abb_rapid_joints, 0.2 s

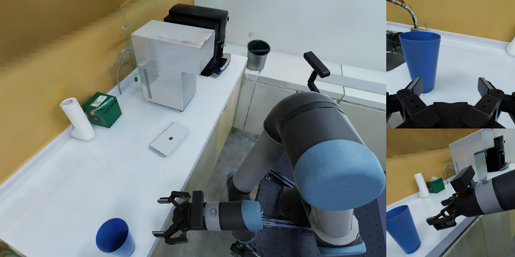R joints -158 -62 142 -244 -93 -4, 450 313 108, 91 31 -26, 34 -93 9, 85. Camera 258 482 753, 27 -62 -73, -92 -40 0
MoveAbsJ [-157.9,-62.3,141.6,-244.2,-93.2,-4.5], vmax, fine, tool0;
g_MoveTo 84.9;

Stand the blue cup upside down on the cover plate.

MoveAbsJ [-151.1,-54.4,135.2,-249.4,-97.5,0.3], vmax, fine, tool0;
g_MoveTo 85.0;
